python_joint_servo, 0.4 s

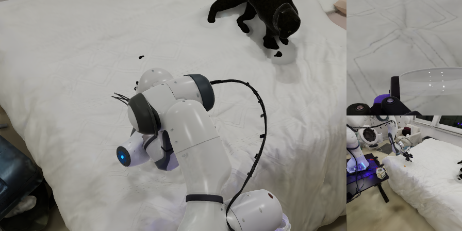R joints 3 53 -7 -105 -103 125 -15, 644 -211 79, 38 -84 -38, -92 -36 -13, 67. Camera -607 420 1454, 67 -31 -68, -42 -91 0
arm.servo_j([0.058, 0.929, -0.124, -1.829, -1.791, 2.187, -0.269])
arm.gripper.move(0.067)

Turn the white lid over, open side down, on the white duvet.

arm.servo_j([0.083, 1.028, -0.149, -1.789, -1.846, 2.154, -0.327])
arm.gripper.move(0.027)
